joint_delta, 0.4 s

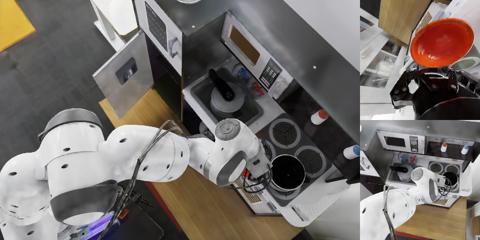R joints -18 31 -17 -113 -38 167 67, 584 -407 44, 23 -48 -85, 90 44 0, 72. Camera 269 -296 1056, 23 21 -95, 67 -74 0

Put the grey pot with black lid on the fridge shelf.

R500500500500500501501460
